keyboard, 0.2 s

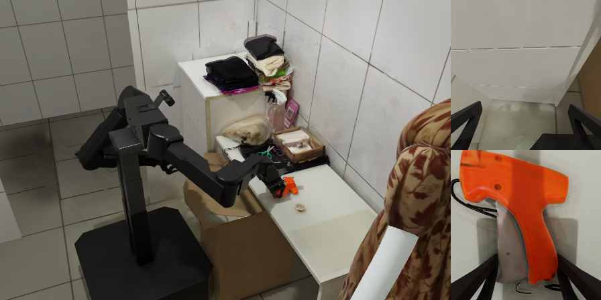R 221 1223 1469, 31 94 13, 38 1 -92, 64. L -279 1443 1977, 72 52 46, 45 15 -88, 100. Base. Camera 1239, 0 56 83, 100 0 0

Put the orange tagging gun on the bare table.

R> d1 f1 s1 x15
